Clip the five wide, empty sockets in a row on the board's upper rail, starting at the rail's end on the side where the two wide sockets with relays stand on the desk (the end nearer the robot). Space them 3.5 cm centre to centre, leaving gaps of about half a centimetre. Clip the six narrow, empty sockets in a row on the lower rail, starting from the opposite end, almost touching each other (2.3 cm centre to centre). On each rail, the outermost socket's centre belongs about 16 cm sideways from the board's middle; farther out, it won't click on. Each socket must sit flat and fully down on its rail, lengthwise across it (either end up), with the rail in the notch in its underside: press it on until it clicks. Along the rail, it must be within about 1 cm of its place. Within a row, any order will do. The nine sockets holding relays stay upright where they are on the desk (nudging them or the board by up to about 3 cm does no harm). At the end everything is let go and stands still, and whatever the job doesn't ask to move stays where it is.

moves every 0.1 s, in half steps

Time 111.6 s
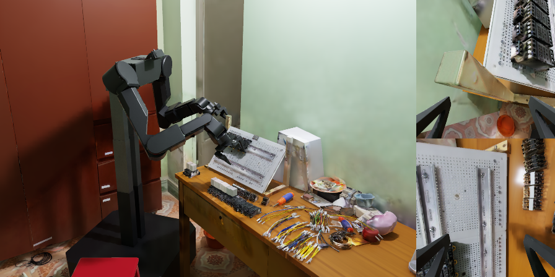C520 R535675678555583513431553450093e445646645 L525663760573562471439539431099e442665828

R490528421487498522500
R495516429488502515500
R495520440491502516495
R495530444492498520495e511468479
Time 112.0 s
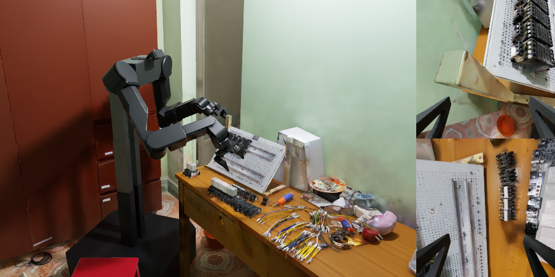C520 R533679667546589508426543448092e446639638 L525663760573562471439539431099e442665828

R495534427487498524500
R495522429487504516500
R499524432488502515500
R501534438490498521500
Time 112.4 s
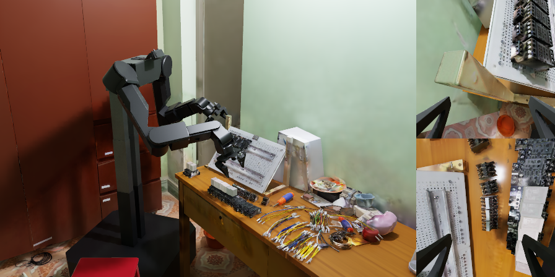C520 R532685657532595505423529443088e449632635 L525663760573562471439539431099e442665828

R498542420486500526500
R499524434488504515500
R498526437488502515500
R497536439489498521500
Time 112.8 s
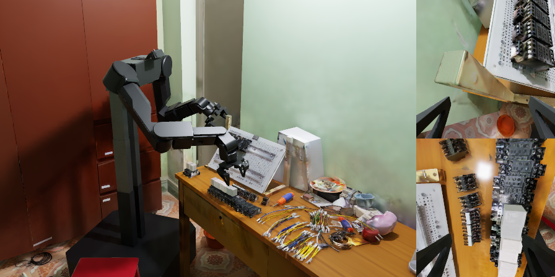C520 R532692647520598500422516440088e454627635 L525663760573562471439539431099e442665828

R501536427485502523500
R506520451490502512500
R504520471493500509500
R502522476495498510500
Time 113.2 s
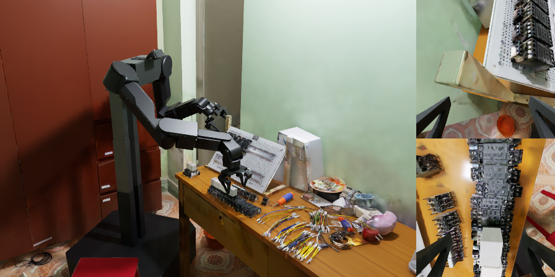C520 R532698638510599495421505439088e459623637 L525663760573562471439539431099e442665828

R503520473493500511500
R506512476492502507500
R505506483495502504500
R504508492
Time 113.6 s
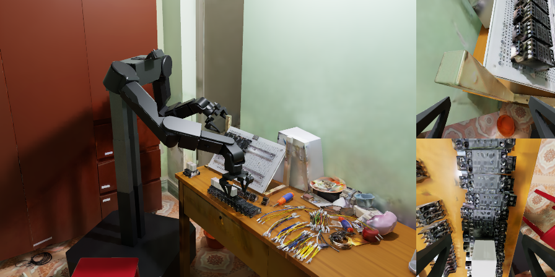C520 R532701635506600493420500440088e462622640 L525663760573562471439539431099e442665828

R504508494
R504512499
R503514503
R501516504
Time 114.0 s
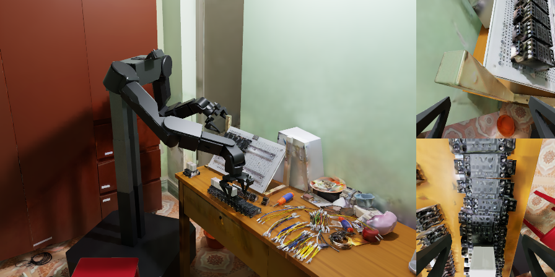C520 R532702634506600492420500440088e463622641 L525663760573562471439539431099e442665828

R499514504
R499508503
R501504502
R501504504
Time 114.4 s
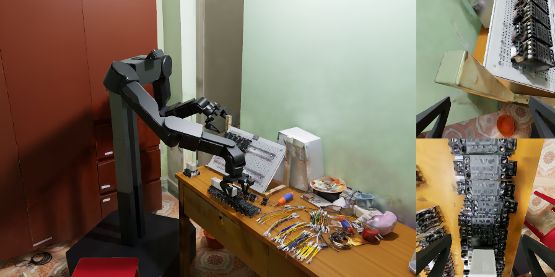C520 R532703633506599492420499440088e463622641 L525663760573562471439539431099e442665828

R501504504
R502502506
hold
hold
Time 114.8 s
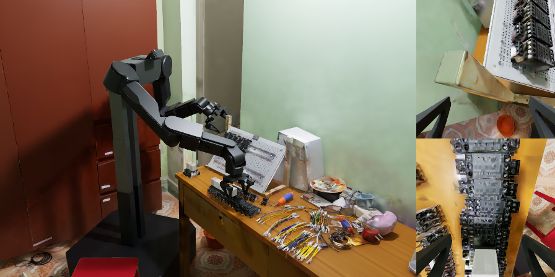C520 R533703634506600492420500440088e464623642 L525663760573562471439539431099e442665828

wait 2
R497506503500502500500
R496512508500506500500
R495518510
R494524513501504504500
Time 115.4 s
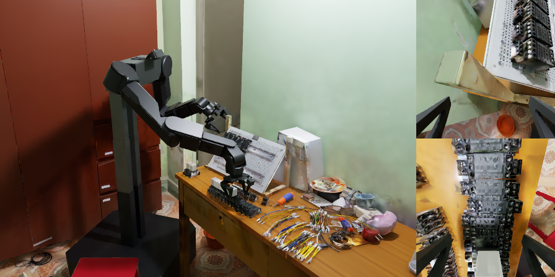C520 R533704635506599491419500441088e464623643 L525663760573562471439539431099e442665828

R492518507
R492516503
R494518502
R492522501
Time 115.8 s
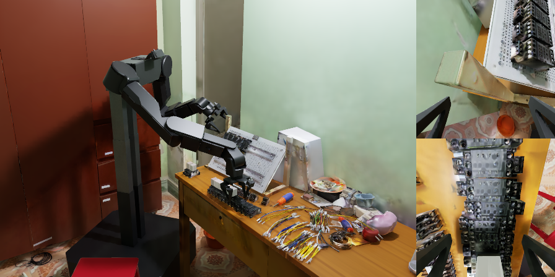C520 R533706635506599490418499442088e465624645 L525663760573562471439539431099e442665828

R491522505
R493516505
R494510502
R494506502
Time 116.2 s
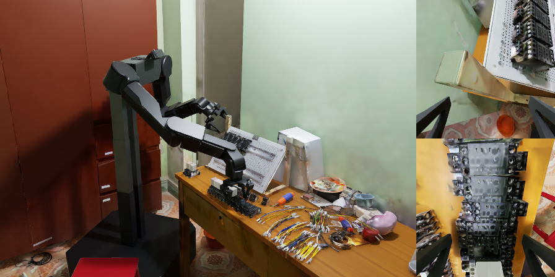C520 R533708635505599490418499442088e465624646 L525663760573562471439539431099e442665828

R494506502
R497506503
R497506503
R496504501
R497504503
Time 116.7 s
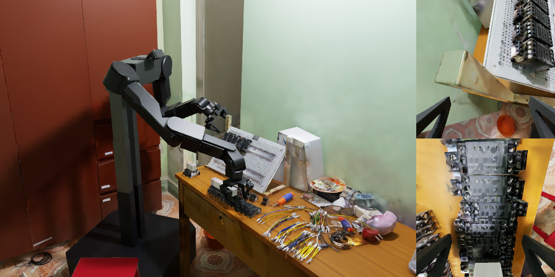C520 R533709635505599490418498442088e465625646 L525663760573562471439539431099e442665828

R499502503
hold
hold
hold
R502496499500502500466
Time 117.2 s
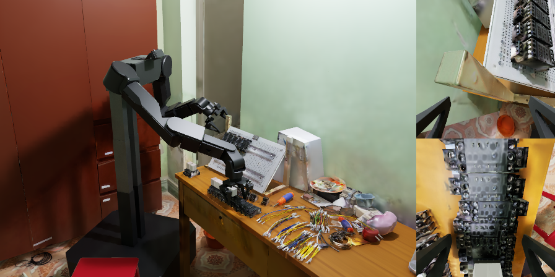C520 R532709635505599491418498442088e465625646 L525663760573562471439539431099e442665828

R502494499499500498466
R504494499499500498479
R501496497500500500486
R501494497500500500486
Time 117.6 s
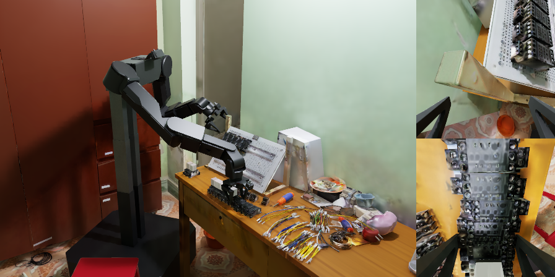C520 R533709635505599491418499443069e465625646 L525663760573562471439539431099e442665828

R499488492500500500486
R499484492
R504480492
R504482494
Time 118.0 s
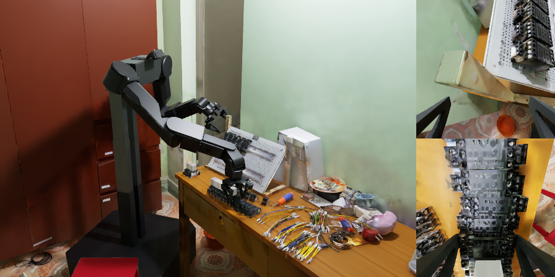C520 R532708636504600492418499443069e465625645 L525663760573562471439539431099e442665828

R505482496
R505486496
R506488494
R504490492
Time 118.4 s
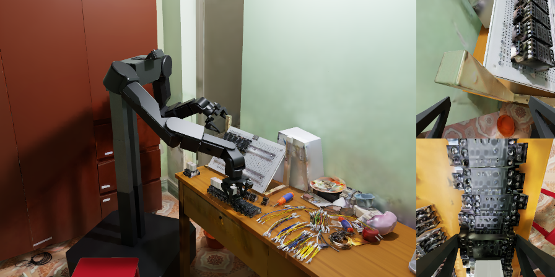C520 R532707636504600492418499443069e465625645 L525663760573562471439539431099e442665828

R504490492
R504490492
R504490492
R502494493
R502494493
R502496495
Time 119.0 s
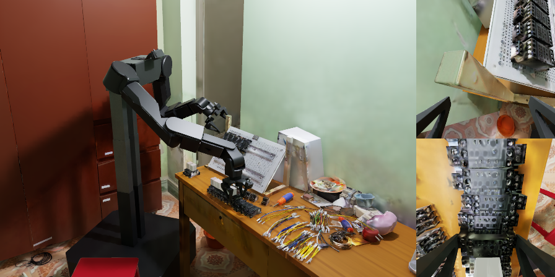C520 R532707636504600492418499443069e464624644 L525663760573562471439539431099e442665828

R502496495
R502496495
R503496497
R503496497
R503496497
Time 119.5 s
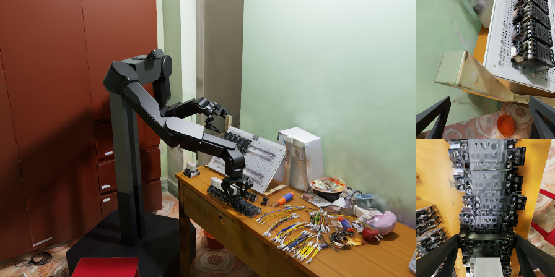C520 R532706636505600492418499443069e464624644 L525663760573562471439539431099e442665828

hold
hold
hold
R498492501
R500484500
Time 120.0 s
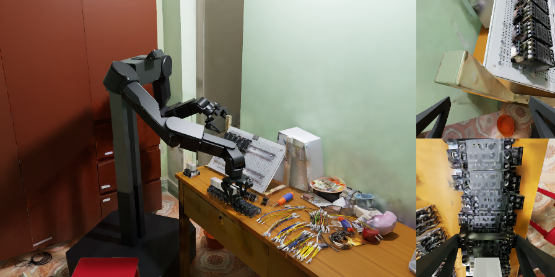C520 R532706636504600492418499443069e464624644 L525663760573562471439539431099e442665828

R502474499
R505468502
R508468504
R508468504
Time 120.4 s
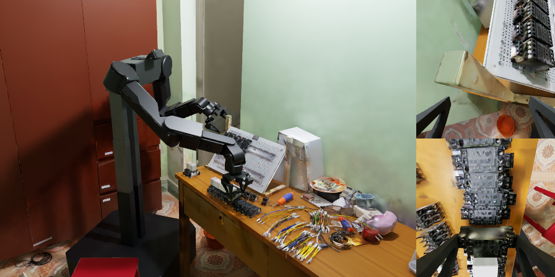C520 R532701635504600492417499444069e463622641 L525663760573562471439539431099e442665828

R505468502
R504468501
R504468501
R505468502
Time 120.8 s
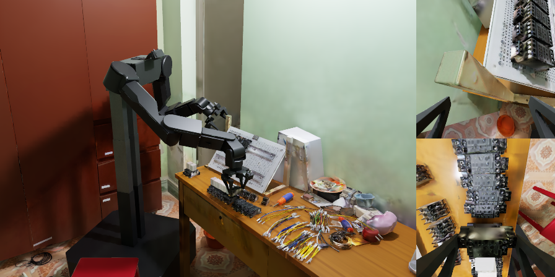C520 R532695635504600492417499444069e463620639 L525663760573562471439539431099e442665828

R508468505501498496490
R511470507500498494490
R519474518507496489490
R528476530511496483490
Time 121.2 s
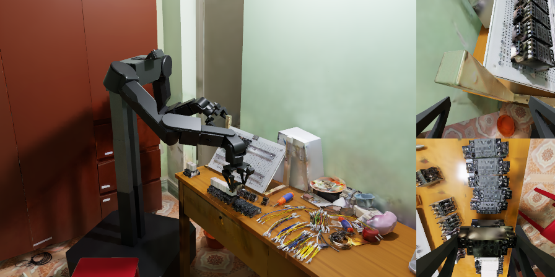C520 R534690636508599493418503443069e462618637 L525663760573562471439539431099e442665828

R542476546520498473490
R550484561528496471490
R527498544519498482490
R516512545520498484490
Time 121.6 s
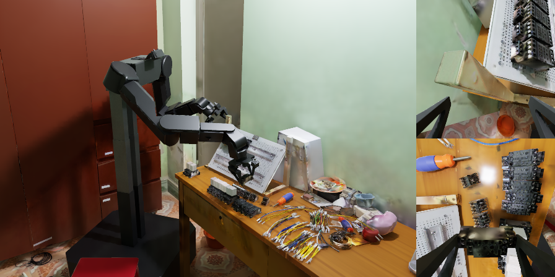C520 R543684641526596504421524443069e460620636 L525663760573562471439539431099e442665828

R529510562525496476490
R534506564530496470490
R532506565530496470490
R525512557530496470490
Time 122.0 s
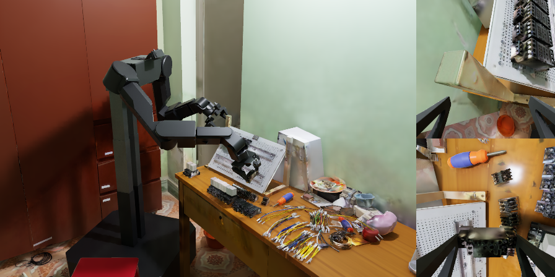C520 R551683650546587520431549447069e455627637 L525663760573562471439539431099e442665828

R519516551530496470490
R511522543530496472490
R511526541530496472490
R512530532523500481490
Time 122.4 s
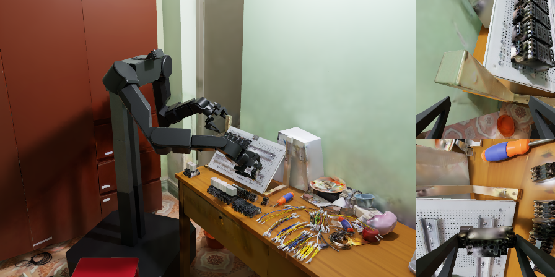C520 R556683657563569536448572454069e451635639 L525663760573562471439539431099e442665828

R507540525518502491490
R504534524515502495490
R501530519510502498490
R497530516507502502490
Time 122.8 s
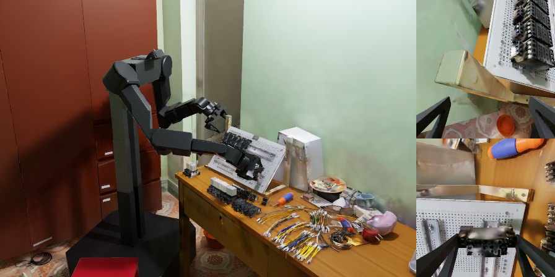C520 R558685659566563540452577458069e451637641 L525663760573562471439539431099e442665828

R499530515505502502490
R503528520
R502524518
R501518515
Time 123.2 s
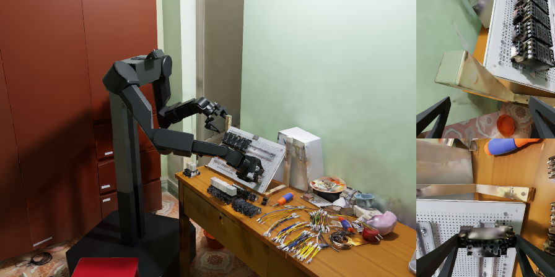C520 R559689661566563541452577459069e453638643 L525663760573562471439539431099e442665828

R500516513
R500516513
R499514515
R501510515
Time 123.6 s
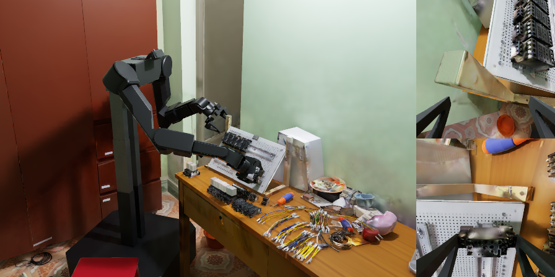C520 R559690661566563541451577459069e453638644 L525663760573562471439539431099e442665828

R500508511
R500508511
R500506511
R500506511
R499506509
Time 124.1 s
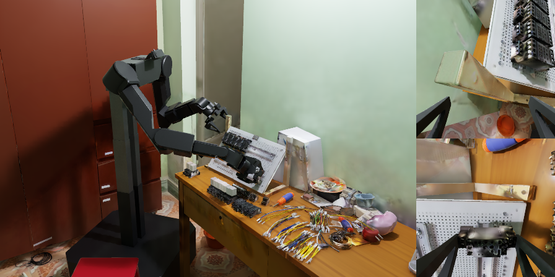C520 R559690662566563541451577460069e453638644 L525663760573562471439539431099e442665828

R498506505
hold
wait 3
R499504503
R499506503
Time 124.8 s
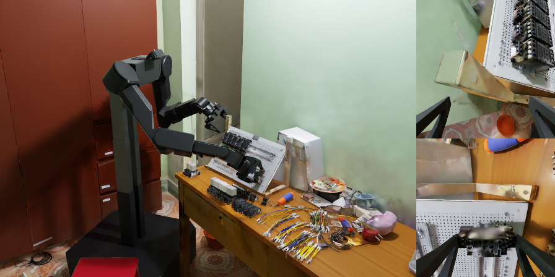C520 R560690662566563541451578460069e454638645 L525663760573562471439539431099e442665828

R500508506501502502490
R501510508
R499508509503500501490
R498510507
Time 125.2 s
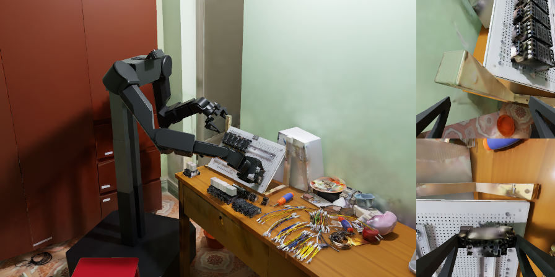C520 R560691663566563541450578461069e454638645 L525663760573562471439539431099e442665828

R499510503
R499510504
R502508506
R502506506
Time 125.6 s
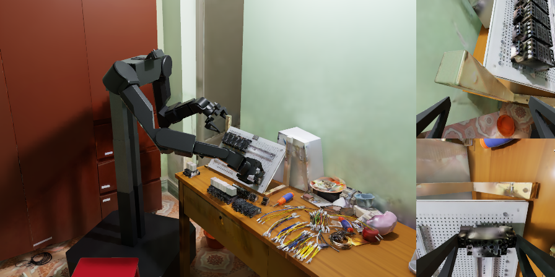C520 R560693664566563541450577461069e455638646 L525663760573562471439539431099e442665828

R503504503
R503500503
hold
hold
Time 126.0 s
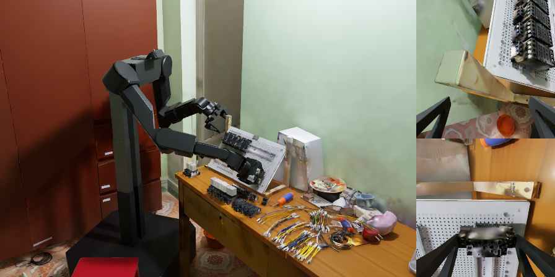C520 R560693664566563541450578461069e455639647 L525663760573562471439539431099e442665828

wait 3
R501500502
R503500503
R502502506
R502504506
R501504508
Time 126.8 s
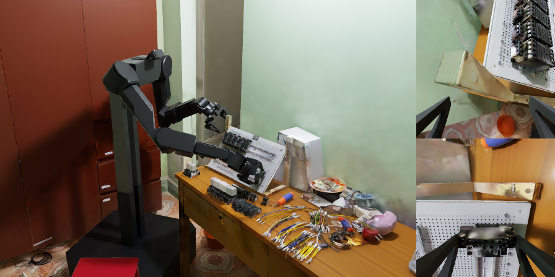C520 R561693664567562541451578462069e455638647 L525663760573562471439539431099e442665828

R501504508
R501504508
R502504510
R503504509
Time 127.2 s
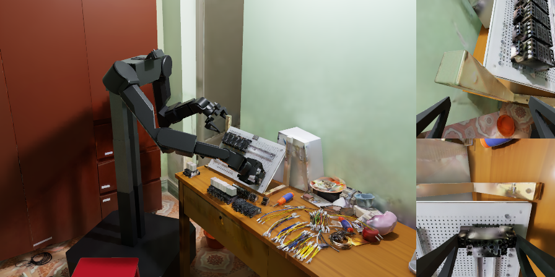C520 R561693665567562541450578462069e456638648 L525663760573562471439539431099e442665828

R503504509
R502508510
R502508510
R501506508
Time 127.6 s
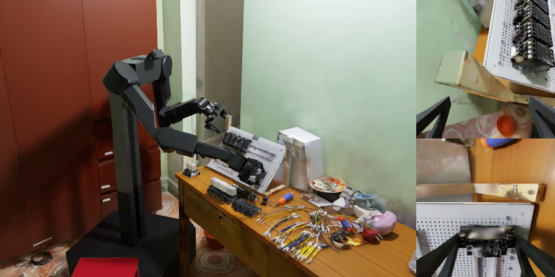C520 R562694665567562541451578462069e457638648 L525663760573562471439539431099e442665828

R500508506
R500508506
R498508507
R499506509
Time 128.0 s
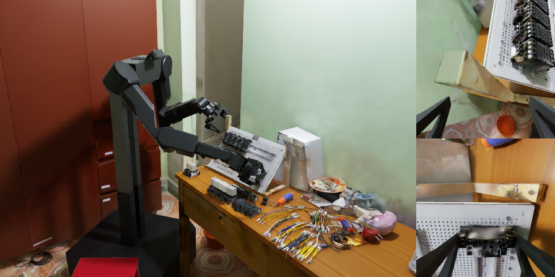C520 R562694665567562541451578462069e457638648 L525663760573562471439539431099e442665828

R499508509
R499508509
R499508509
R499508509
R499508509
R499506509
R499508509
R499508509
R499508509
R499508509
R498506507
R499504504
R499504504499500503526
R499506504499500503526
R499504504501500502521
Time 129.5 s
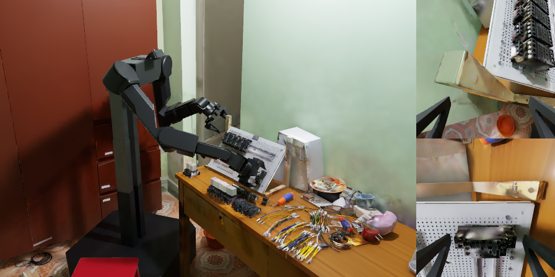C520 R562695666566563541450578463092e457638649 L525663760573562471439539431099e442665828

hold
R501498496
R501498496
R499500496
R493494492
R490486489
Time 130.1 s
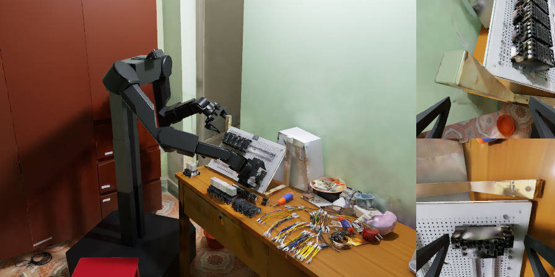C520 R562695666565564541448577463094e457638649 L525663760573562471439539431099e442665828

R483466483
R475458477
R469462469491500505500
R471466466483502512500
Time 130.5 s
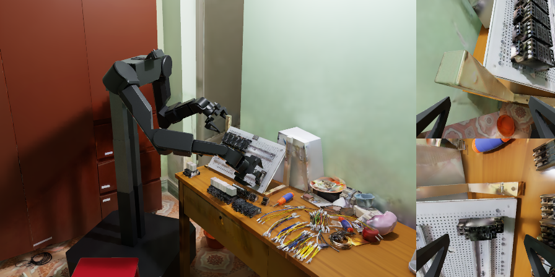C520 R557691660563567538445574462094e452638643 L525663760573562471439539431099e442665828

R482472473476500515500
R488482479473498518500
R492484477471500521500
R495480470471500521500
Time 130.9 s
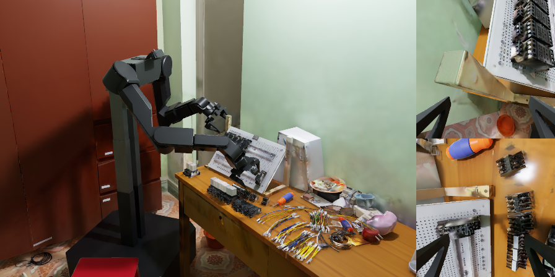C520 R551691654549585522431553450094e454634640 L525663760573562471439539431099e442665828

R487490464471500521494
R480500456470502524494
R470510452471502525495
R464514441471504525500
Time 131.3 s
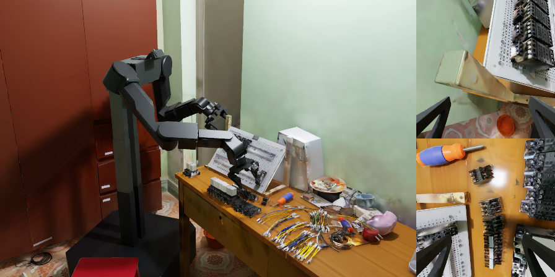C520 R545693646533594503423529443088e458628640 L525663760573562471439539431099e442665828

R460516438472504523500
R462516437473504520500
R470512447480504516500
R480510458485504512500
